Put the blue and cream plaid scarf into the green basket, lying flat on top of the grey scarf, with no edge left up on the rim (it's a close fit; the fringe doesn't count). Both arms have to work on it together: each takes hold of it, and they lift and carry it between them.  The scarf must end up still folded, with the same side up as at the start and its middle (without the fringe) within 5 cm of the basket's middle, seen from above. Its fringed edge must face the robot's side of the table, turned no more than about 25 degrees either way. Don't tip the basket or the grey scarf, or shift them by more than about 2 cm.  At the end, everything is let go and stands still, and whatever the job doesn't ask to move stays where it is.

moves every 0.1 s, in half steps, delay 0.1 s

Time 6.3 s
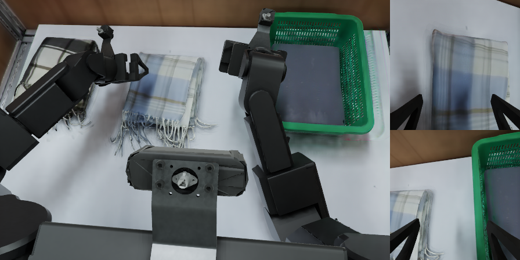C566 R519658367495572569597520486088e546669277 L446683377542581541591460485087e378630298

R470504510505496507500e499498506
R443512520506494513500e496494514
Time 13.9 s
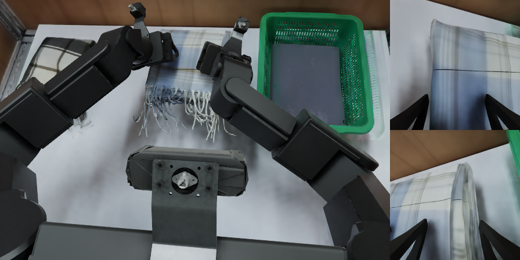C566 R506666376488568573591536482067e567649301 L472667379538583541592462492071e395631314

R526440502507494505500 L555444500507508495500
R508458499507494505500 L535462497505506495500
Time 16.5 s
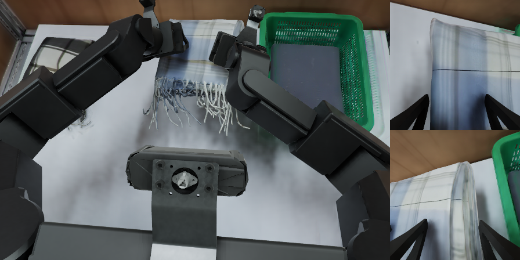C566 R511661376487567573592537483067e572646302 L476662380539582542592461491071e398629317

R488478498505496505500 L516480498505506497500
R488478500506496503500 L516480498505506497500
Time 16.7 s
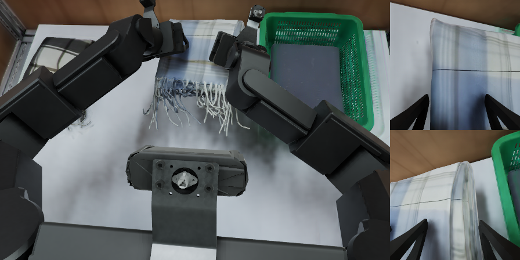C566 R511661376487567573591537483067e572646302 L476662380539582542592461491071e398629317

R486480498504496503500 L516482498503504496500
R486482498503496505500 L517484496503504496500
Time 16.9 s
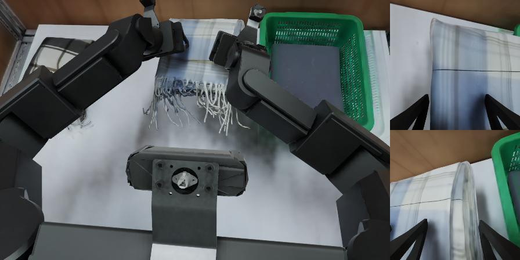C566 R511661376487567573592537483067e572646302 L476662380539582542592461490071e398629317

R488480498505496505500 L517482496503506496500
R486482498504496503500 L517482496503506496500
R486484496504496503500 L516484498505504497500
R486482498503496505500 L514484498503504496500
R486482498503496505500 L517484496503506496500
R486482496504496503500 L517484496503504496500
R486484496504496503500 L515484496503504496500
R486482498503496505500 L517484496503506496500
R488482498503496505500e482522485 L517484496503506496500
R486482498504496503500e466542471 L514484498503504496500
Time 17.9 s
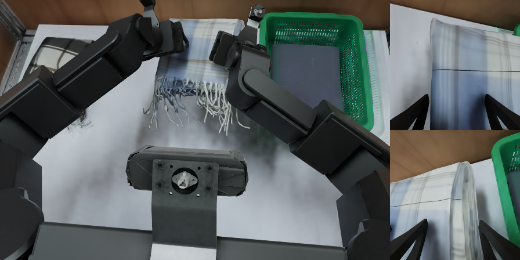C566 R511660376486567573592535485067e571648301 L477661380539582542592461490071e398629318

R480492495503500507500e451556461 L515486496
R481500493499498508500e447554460 L513490496
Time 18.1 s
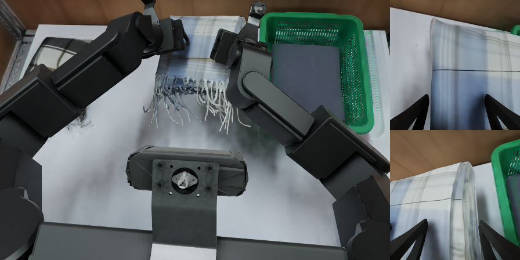C566 R511659377487566574592535485067e569651299 L477660380539581543592461490071e398628318

R481502491499498508500e445550458 L515490496503504496500
R481500491499500508500e439546459 L515490496503504496500
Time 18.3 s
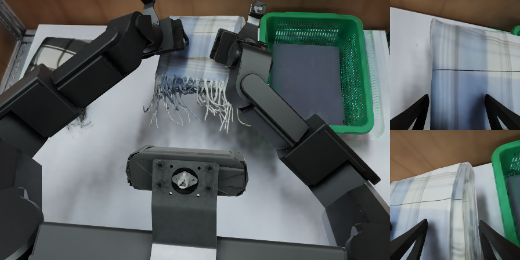C566 R511659377487565575592536485067e565655295 L477660380539581543592461490071e398628318

R483502492497498506500e437542461 L513490496
R483502494497498506500e433538460 L513490496
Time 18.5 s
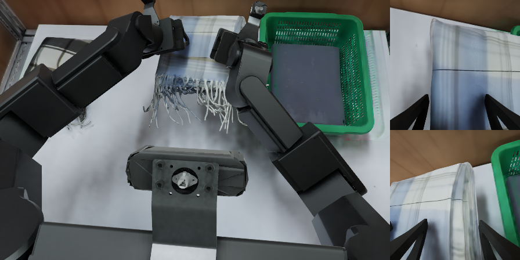C566 R511658377487565575592536485067e560659291 L477660380539581543592461489071e398628318

R483502494499500506500e442530467 L513490496
R483504494499500506500 L513492494
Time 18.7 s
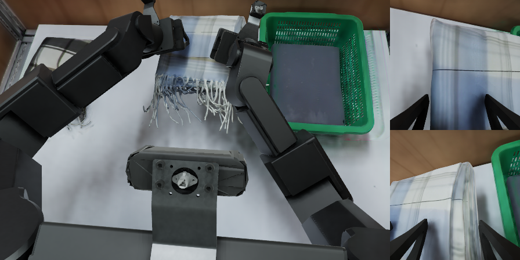C566 R511658377487565575592536485067e555663288 L477660380539581543592461490071e398628318

R483504492 L513492494
R483504492 L513490494
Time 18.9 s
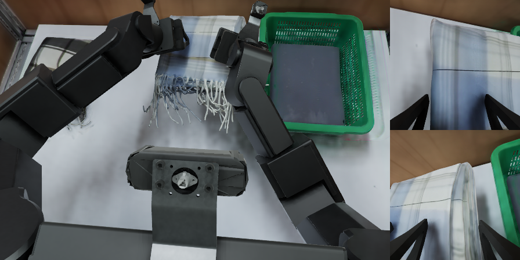C566 R511658377487565575591537484067e552664287 L477660380539581543592461490071e398628318

R483504492 L513492494
R483504492 L513490494
R483504492 L513492494
R483504492 L513490496
R483504492 L513492494
R483504492 L513492494
R483504492 L513492494
R483504492 L513492494
R483504492 L513490494
R483504492 L513490496
R501504492 L533492495
R520504491 L555492494
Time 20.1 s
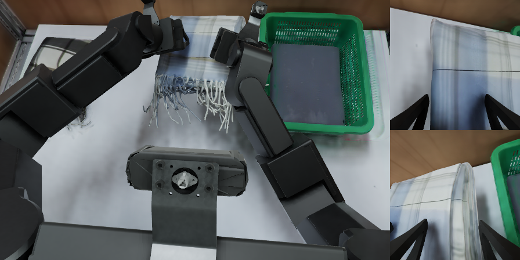C566 R511658377486565575591537484067e553664286 L477660380539581543592461490071e399629318

R548502491 L584490492503506496500
R564500489 L600494490501508496500
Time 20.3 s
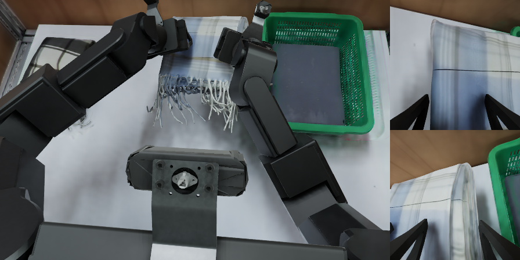C566 R515659377486566574591537484067e555664286 L480661380539581543592461491071e401629319

R568496490 L604490491501508496500
R540496491 L574488492500506498500
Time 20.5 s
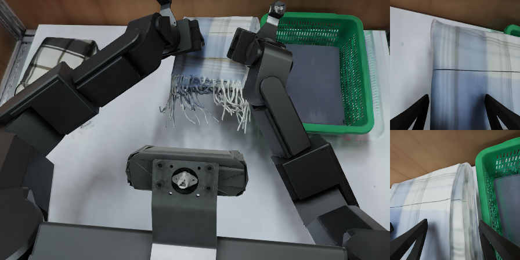C566 R524659377486566574591537484067e561664283 L490661380539581543592461491071e409630322

R538496489500496502500 L572490492500506498500
R544498490499494504500 L578492493500506498500
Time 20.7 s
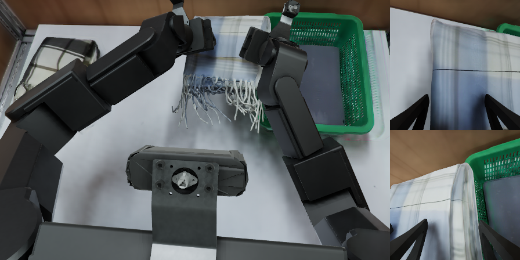C566 R528659376487566574591537484067e565663282 L493661380539581543592461491071e412631324

R566496489 L602490490501506496500
R546496490 L580490491503506496500
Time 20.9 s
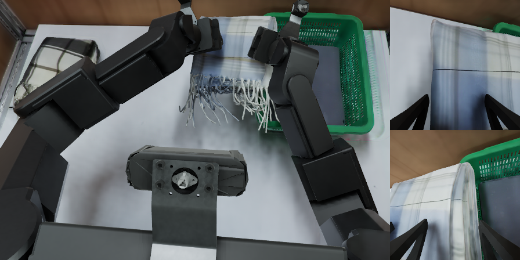C566 R534659376485566573591538484067e569663281 L499661380539582543592461491071e417631326

R538496489 L574490492503506496500
R542498490502494502500 L578490493
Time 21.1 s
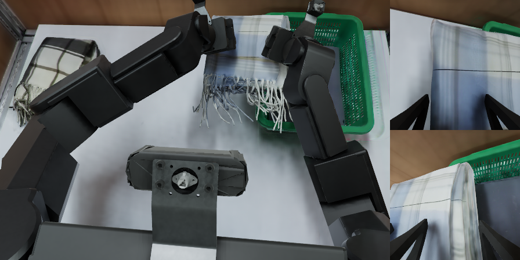C566 R540659376485566574591538484067e574662278 L505661380539581544592461491071e424631327

R566498489 L602490490500506498500
R544496490 L580488491500506498500
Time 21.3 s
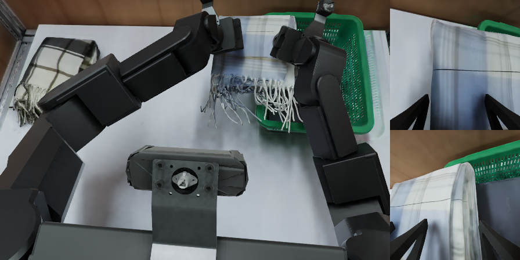C566 R546659376485566574591538484067e576662277 L511661379539581543592461491071e428631328

R538498491 L572490492
R542500492500494502500 L576494493
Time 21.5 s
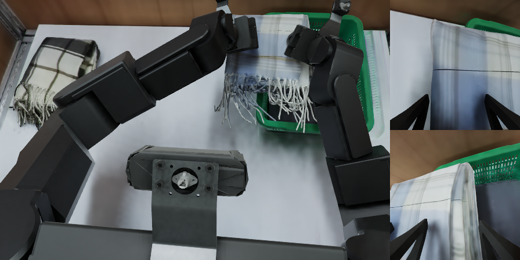C566 R552658376486566574591538484067e580661275 L517660379539581543592461491071e435631329

R564502491 L600494490
R544500492 L579494487500506498500
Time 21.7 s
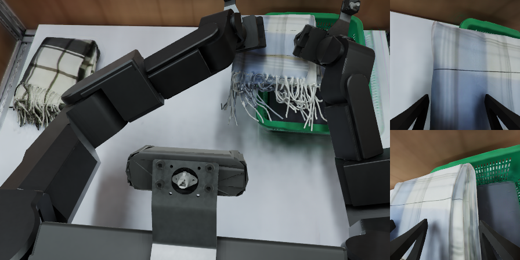C566 R558658375485566574591538485067e584660273 L523661380539581544592461491071e439630330

R537502493 L572494490
R543504494502494502500 L576496491
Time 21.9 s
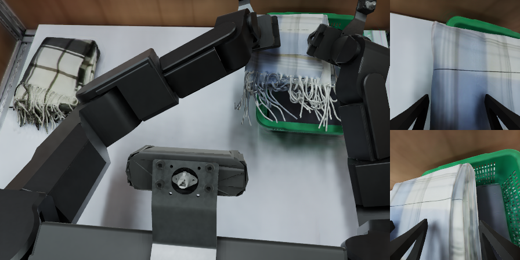C566 R564658375485566574591538485067e588658271 L529660380539581544592461491071e447630330

R566504491 L601496486
R546502492 L579494485498506498500
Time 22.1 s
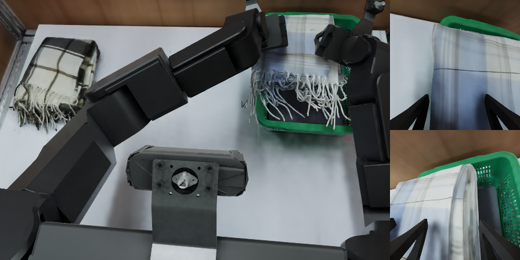C566 R572659375485566574591538485067e591657269 L537661380539581544592461491071e453629330

R521522495 L554516488
R507540497 L542534492
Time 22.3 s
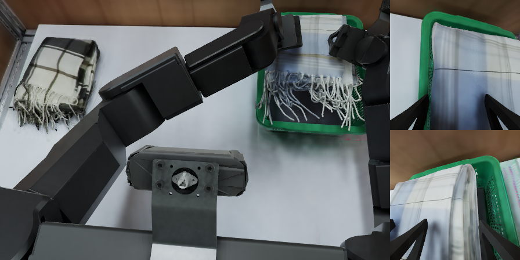C566 R575659375485564575592538485067e593656267 L541661380539580545592461490071e457628330

R505542491 L540532486
R499540490 L529536478494504497500
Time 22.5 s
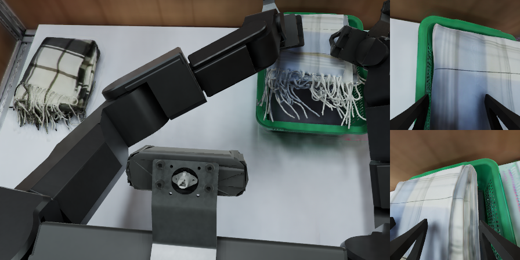C566 R577661375485564575591538486067e593656267 L542663381538580546592462490071e458629329

R491538491 L519534482497504495500e503510492
R491538491 L516530484497504495500e501508496
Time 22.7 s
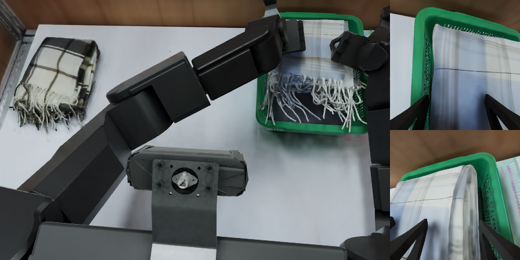C566 R578665375486565575592537485067e593657265 L543667380538581545592462491071e460630328

R487530490496496501500 L512520486498506498500
R487524494 L510516487499504496500
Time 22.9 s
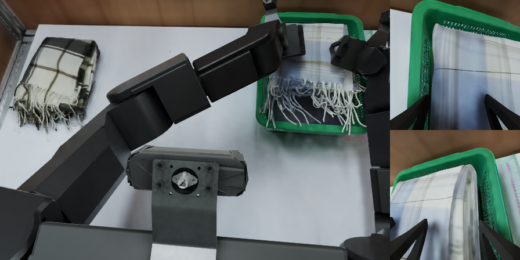C566 R578667375485565575592537485067e593657264 L544669380538581545592462490070e460630328

R487526494 L510518487497504495500
R487530494 L508522487497504495500
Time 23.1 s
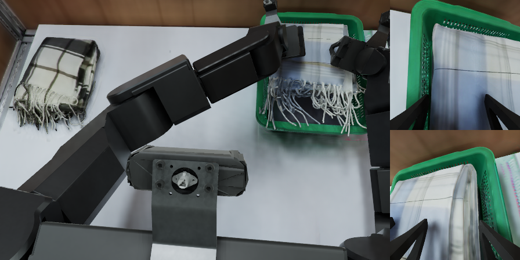C566 R579668375486565574592537485067e593657264 L544670380539580545592462489070e460630328

R485530492 L506522489
R485530492 L504522488e496504499
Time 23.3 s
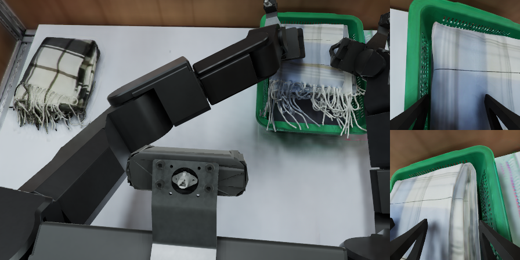C566 R579670375486565575592537485067e593657264 L544671380539580545592462489070e460631327

R483530492 L503520490e496500501
R481522493497496504500 L501512496
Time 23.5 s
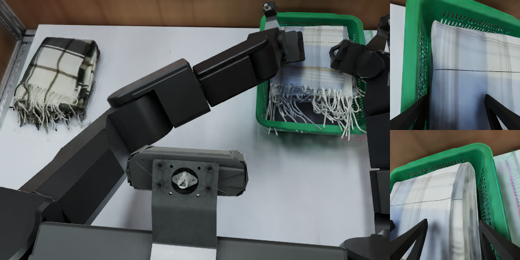C566 R579671374486565574592537485067e593657263 L545674379540580545591461489070e460632327

R480512495
R480510495
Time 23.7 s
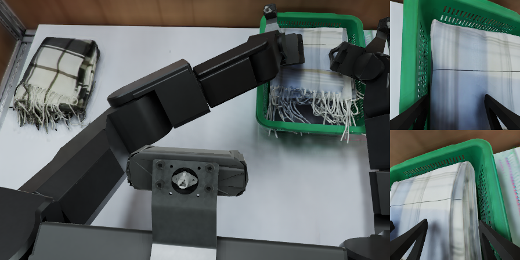C566 R579673374486566574592537485067e593658263 L545675379539580544592461489070e460632327

R480508495
R480508495
R480508495
R480508495
R480508495
R480508495
R480508495
R480508495
R480508495
R480508495
R480516495 L500506498
R480524495 L500514498
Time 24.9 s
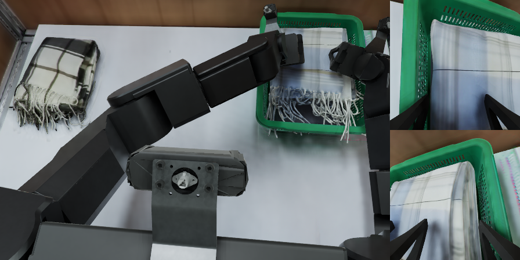C566 R579673374486565574592537485067e593658263 L545675379540580545591461489070e460632327

R481524493497496504514 L500514498496500497514
R481520491497496504511 L501512494496500497505
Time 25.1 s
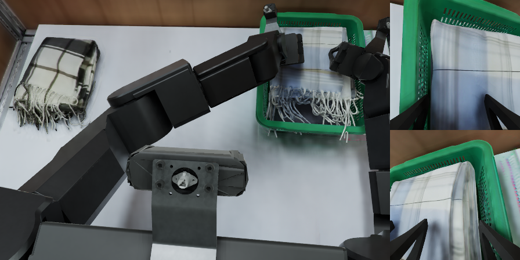C566 R579673375485564575592538486072e592658263 L545675379540580545591461488073e460632327

R485518492496496501505 L499510494
R491518491 L495512493
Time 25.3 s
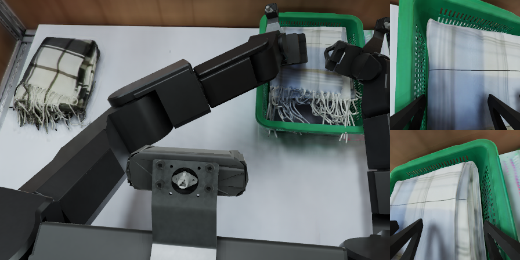C566 R578673375484564575591538487079e592658263 L546675379540579545591461488078e460632327

R491518491 L497512493
R492520489 L497514493
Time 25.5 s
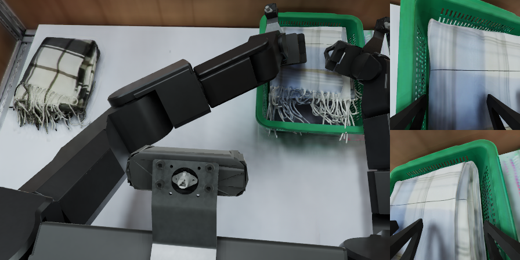C566 R578673375484564575591538487079e592658263 L545675379540580545591461488076e460632327

R492522489 L497514495
R495520489496498501504 L499512494494500499504
R498518488 L499510494
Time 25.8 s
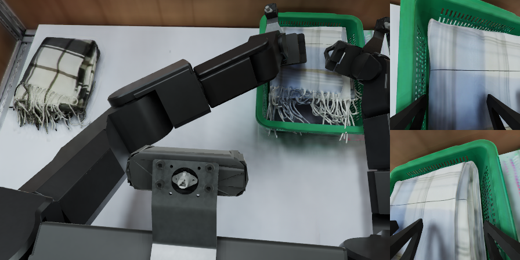C566 R578673375484564575592538487080e592658263 L545675379540580545591461488076e460632327

R504518488496498501506 L501510494494500499507
R510516489 L501508494494498499506
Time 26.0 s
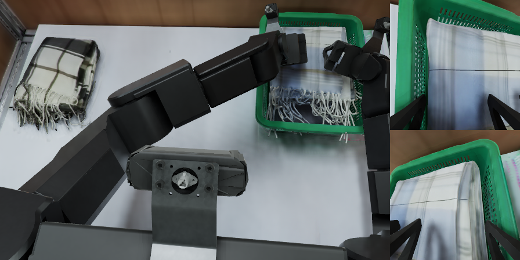C566 R577673375483564575591539488084e592658263 L546675379540580545591461487079e460632327

R512512490494500499505 L499506496496498499507
R514510488494502499500 L496502497496498499505e495490507
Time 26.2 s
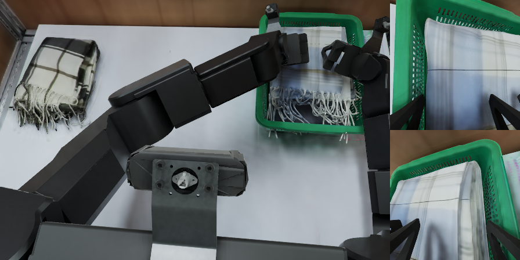C566 R577673375482563575591539489088e592658263 L546674379541580545591461487083e460631327

R514494488 L494488497496498499506e492480513
R514480490 L492470501
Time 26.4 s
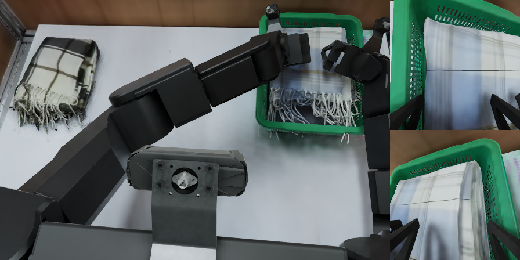C566 R577673375482564574591539488090e592658263 L547674378540580544591460489087e461631327

R509454493498502498507 L482444510500500498507
R506432499501502496507 L475422519503500496505
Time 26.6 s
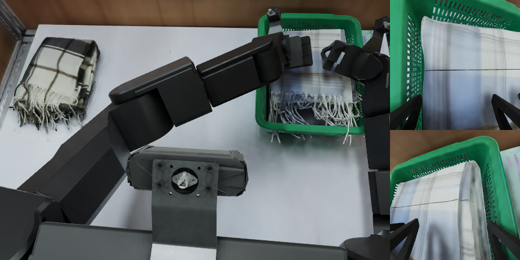C566 R576671373481567572591540487093e592657264 L547674374539583540592461491091e461629328

R497422504505500497505 L468404528509500495505
R492430503 L457406532508500497500
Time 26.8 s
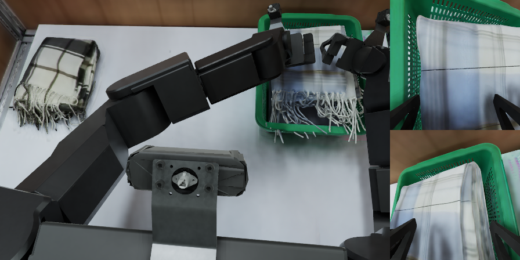C566 R575665374481566573591540488097e592657265 L546669374540582540591461490094e459627330

R498466498 L464440527507498497500
R507490497 L472464528507496497500
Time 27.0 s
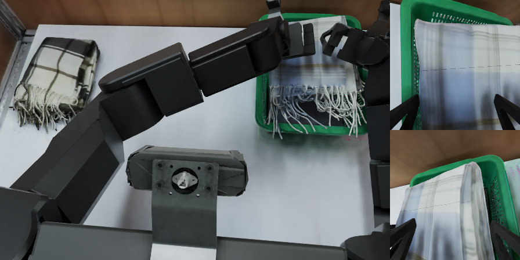C566 R573658375480564574591540489097e593656268 L544662375541582540591460488095e457624332

R517510494497504495500 L477486521
R519514495497504495500 L475490523
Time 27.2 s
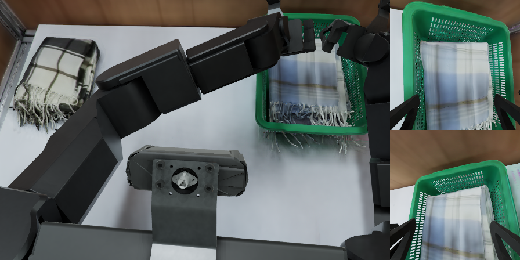C566 R573656375480564575591540490097e593656268 L544661375542581541591460487095e456623332

R517512494496504497500 L475490523
R517514492494504497500 L475490523
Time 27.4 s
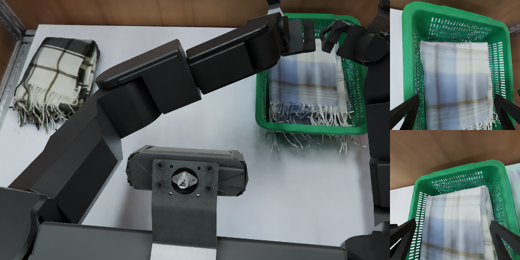C566 R573656375481564575591540490097e593656268 L544661375542581541591460487095e456624332

R513514494 L479492519
R511510495 L488490514
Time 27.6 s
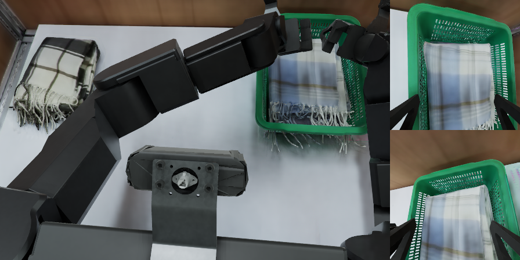C566 R573657375481564574591540489097e593656268 L542661377541581542591460488095e455623332

R510506497 L497490508
R508504497 L499492504
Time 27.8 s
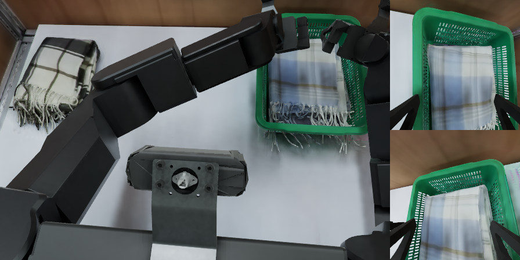C566 R574657375482564574591539489097e593655268 L541660377541581542591460488095e454623333

R504504499 L497496504
hold
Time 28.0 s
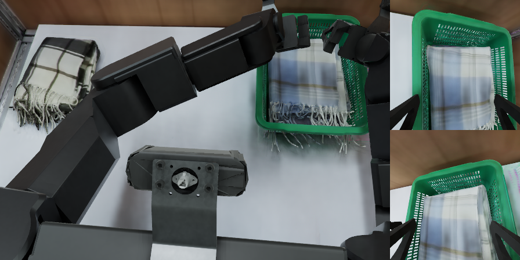C566 R574657375482565574591539489097e593655268 L541660377541581542591460488095e454623333

hold
hold
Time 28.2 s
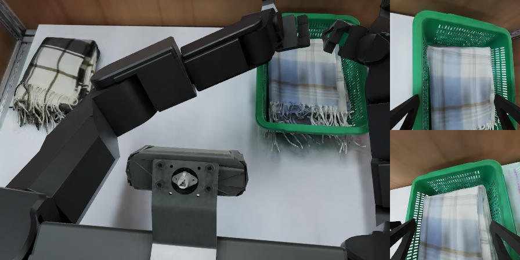C566 R574657375482565574591539488097e593655268 L541660378541581542591460488095e454623333

hold
hold
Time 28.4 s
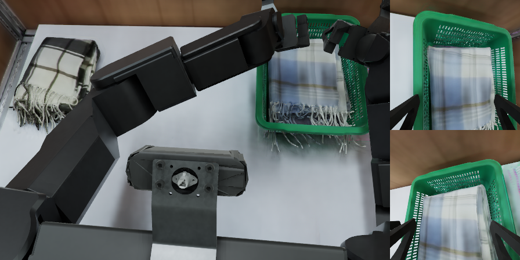C566 R574657375482565574591539488097e593655268 L541660378541581542591460488095e454623333

hold
hold
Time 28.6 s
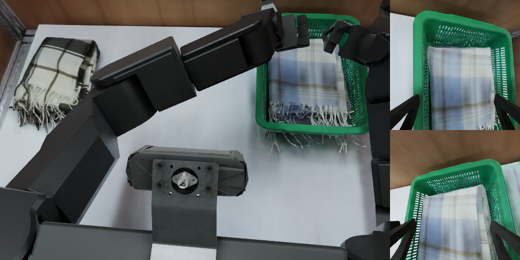C566 R574657375482565574591539488097e593655268 L541660378541581542591460488095e454623333

hold
hold
